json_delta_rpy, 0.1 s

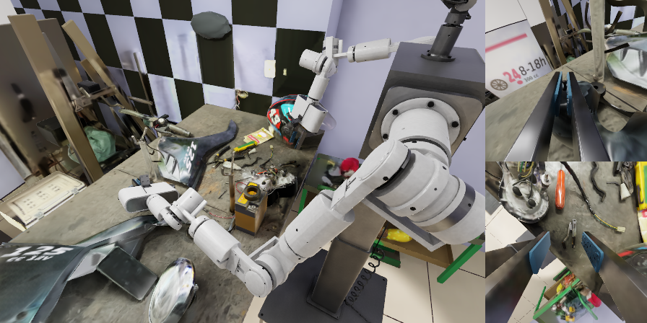R 333 -90 134, 17 21 -96, 77 -63 0, 44. L 744 397 105, 92 -31 -24, -38 -87 -31, 6. Camera 87 747 696, 41 -67 -62, -86 -51 0

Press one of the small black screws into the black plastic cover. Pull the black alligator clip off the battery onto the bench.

{"right": {"grip": 0.48}, "left": {"position": {"x": -0.4, "y": 0.3, "z": 0.2}, "grip": 0.01}}
